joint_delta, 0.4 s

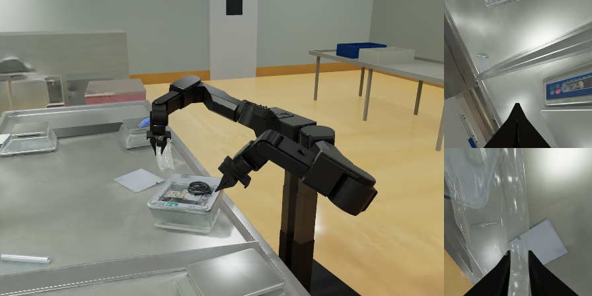R joints -118 63 121 -99 -91 38 82, 501 -350 209, 3 -9 -100, 94 -33 6, 20. L joints 89 -63 -61 111 25 -72 -21, 529 232 290, 52 -44 -73, -53 50 -68, 0. Torso joints 120. Base. Camera 1082 1244 843, -46 -82 -34, -87 49 0

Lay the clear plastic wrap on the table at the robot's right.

R499566483500512481532480 L500541495521485490519500 B500500500
